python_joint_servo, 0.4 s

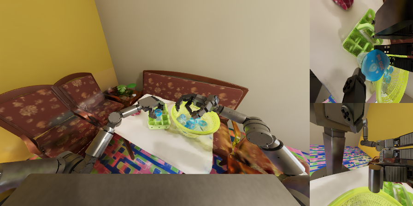R joints -82 63 -118 135 42 -31 -131, 380 -174 335, -60 73 -33, -80 -49 36, 71, tips -59 -52 145, -79 -133 144, -55 -152 142, -6 -90 64. L joints -115 -96 -72 81 -68 -38 -122, 500 -21 203, -18 -26 -95, 88 -47 -4, 43, tips -57 81 130, -66 140 126, -33 139 122, -11 105 32. Torso joints 33. Base. Camera 55 -2 664, 78 0 -63, 0 -100 1
right.servo_j([-1.430, 1.099, -2.067, 2.349, 0.737, -0.549, -2.282])
right.gripper.move(0.071)
right.move_thumb(-0.059, -0.052, 0.145)
right.move_index(-0.079, -0.133, 0.144)
right.move_middle(-0.055, -0.152, 0.142)
right.move_ring(-0.006, -0.090, 0.064)
left.servo_j([-2.004, -1.679, -1.254, 1.421, -1.184, -0.655, -2.136])
left.gripper.move(0.043)
left.move_thumb(-0.057, 0.081, 0.130)
left.move_index(-0.066, 0.140, 0.126)
left.move_middle(-0.033, 0.139, 0.122)
left.move_ring(-0.011, 0.105, 0.032)
torso.move(0.033)
base.move(0.000, 0.000, 0.000)

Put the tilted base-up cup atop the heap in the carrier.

right.servo_j([-1.393, 1.016, -2.053, 2.303, 0.877, -0.495, -2.347])
right.gripper.move(0.074)
left.servo_j([-1.987, -1.710, -1.243, 1.375, -1.153, -0.577, -2.087])
left.gripper.move(0.035)
left.move_thumb(-0.057, 0.080, 0.130)
left.move_middle(-0.033, 0.140, 0.122)
